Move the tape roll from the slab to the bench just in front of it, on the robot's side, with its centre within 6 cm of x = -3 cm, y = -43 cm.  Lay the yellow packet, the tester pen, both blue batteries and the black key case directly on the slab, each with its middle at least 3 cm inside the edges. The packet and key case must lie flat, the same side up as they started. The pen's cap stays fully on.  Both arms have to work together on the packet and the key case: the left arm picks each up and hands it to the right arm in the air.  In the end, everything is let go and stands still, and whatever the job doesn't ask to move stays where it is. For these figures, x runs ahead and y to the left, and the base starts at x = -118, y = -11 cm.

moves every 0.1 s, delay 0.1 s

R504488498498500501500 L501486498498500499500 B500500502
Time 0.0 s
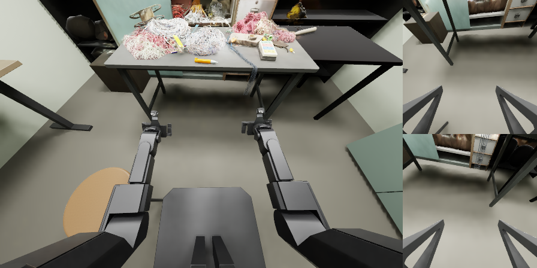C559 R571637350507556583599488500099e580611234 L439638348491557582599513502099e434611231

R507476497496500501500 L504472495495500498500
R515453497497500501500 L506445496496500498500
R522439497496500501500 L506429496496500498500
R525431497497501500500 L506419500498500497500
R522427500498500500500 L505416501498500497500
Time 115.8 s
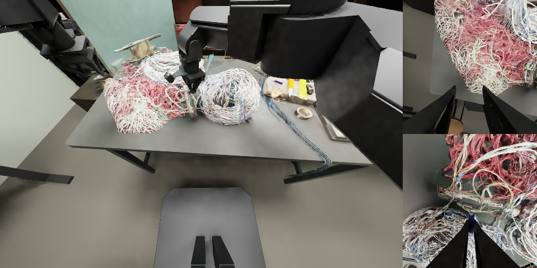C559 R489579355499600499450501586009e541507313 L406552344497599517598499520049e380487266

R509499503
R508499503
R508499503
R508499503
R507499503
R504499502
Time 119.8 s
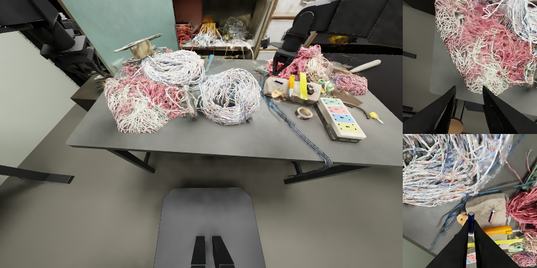C559 R581570370500600501560500580009e601497301 L406552344497599517598499520049e380487266

R528515503499509500500
R518514503500506500500
R511515502500503500500
R509517500
R508516500
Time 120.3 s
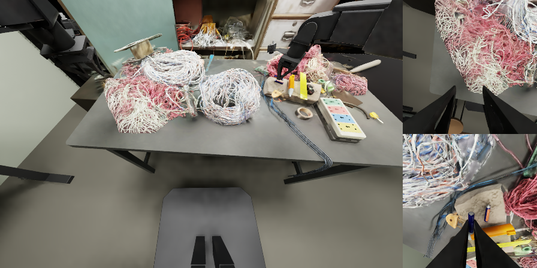C559 R588576372498600500567501575009e601501301 L406552344497599517598499520049e380487266

R506513501
R504508502
R504509501
R504510501
R502512501
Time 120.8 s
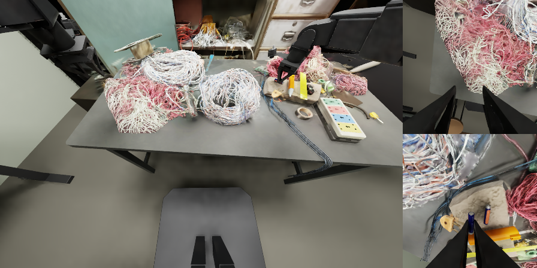C559 R590580371498600500568501574009e601503302 L406552344497599517598499520049e380487266

R502511501
R501507501
R499504502
R499503502500501499514
R499503502500501499512
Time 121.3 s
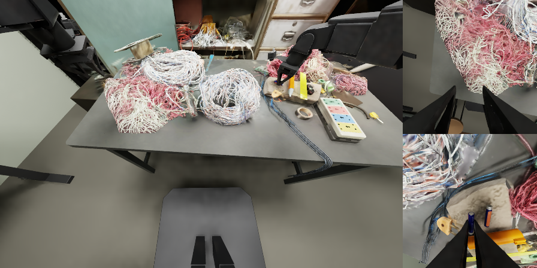C559 R591582371499600500568501573011e601504302 L406552344497599517598499520049e380487266

R498503502500500499507
R498503501
R498502501
hold
hold
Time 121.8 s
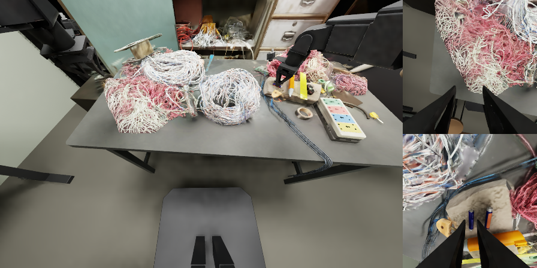C559 R591583371499600500568501573021e601504302 L406552344497599517598499520049e380487266

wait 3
R500492500
R500484501
R499472501502503502500
R498460502504507504500
R496462498506510507500
R502474494507515508500
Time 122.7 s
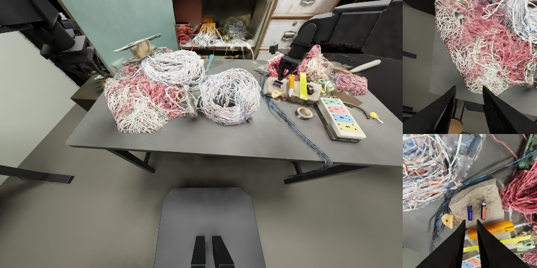C559 R591575373500600502574498567021e603501301 L406552344497599517598499520049e380487266

R503482487507515508500
R499484485507514508500
R495484483507513508500
R496481484508514507500
R497484482508513506500
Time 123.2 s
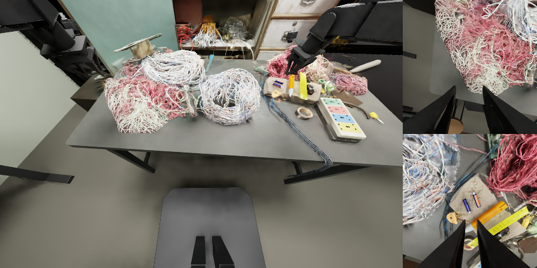C559 R594568370495599516592498540021e615495290 L406552344497599517598499520049e380487266

R498486481509513506500
R497487480509514506500
R497486479508513505500
R497485481508513504500
R496485482509514504500e518505478
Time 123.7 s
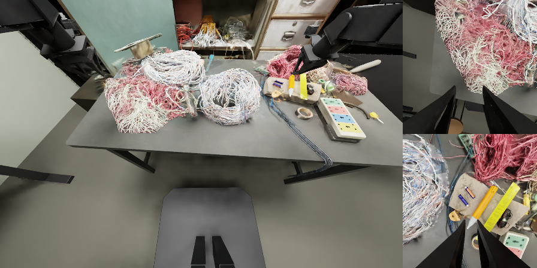C559 R597565364498595531599497513021e625494280 L406552344497599517598499520049e380487266

R497486481509514503500e517507479
R497489481509513502500
R499493480508513501500
R498490481509513501500
R498491480507512501500
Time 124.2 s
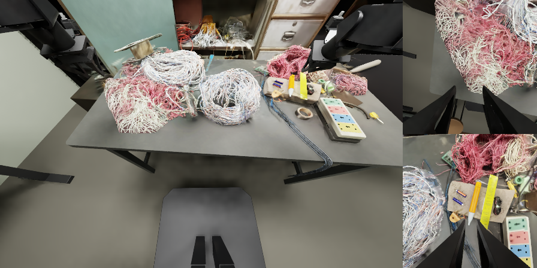C559 R600558358512587547598498479021e630496274 L406552344497599517598499520049e380487266

R497493482505509501500
R497494486504507501500
R498496490502503502500
R498497490501501502500
R502495489502503502500
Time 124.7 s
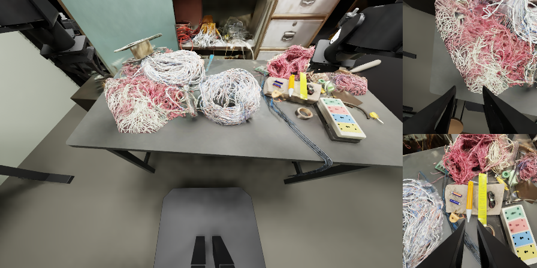C559 R600556354521583552593498464021e631497273 L406552344497599517598499520049e380487266

R502495488501503502500
R502495488501502501500
R501495490
R500496492
R501496494
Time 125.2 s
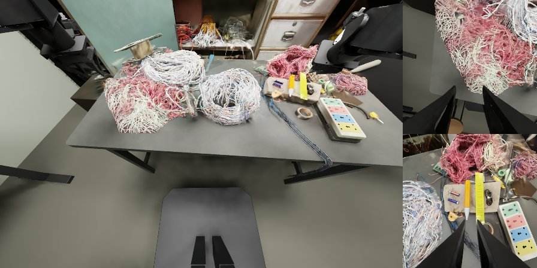C559 R601555351523582552592498461021e632498272 L406552344497599517598499520049e380487266

R500495495
R500495495
R500496496
R501498496
R500498498
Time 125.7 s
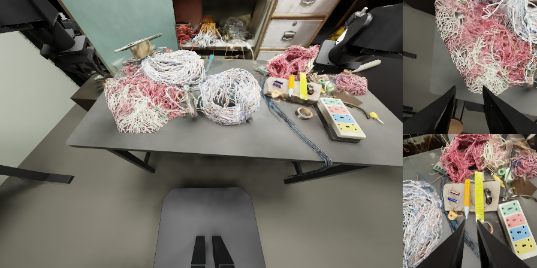C559 R601555350523582552592499461021e632498271 L406552344497599517598499520049e380487266

hold
hold
hold
hold
hold
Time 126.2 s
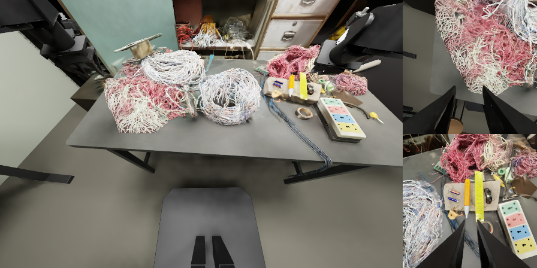C559 R601555350522582552592500461021e633498270 L406552344497599517598499520049e380487266

hold
hold
hold
hold
hold
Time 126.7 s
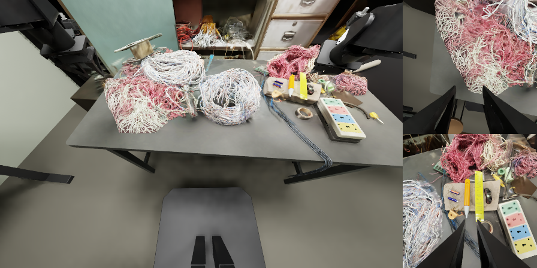C559 R601555349522582552592500461021e633498270 L406552344497599517598499520049e380487266

hold
hold
hold
hold
hold
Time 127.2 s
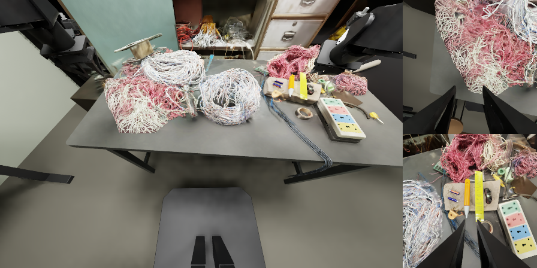C559 R601555349522582552592500461021e633498270 L406552344497599517598499520049e380487266

done
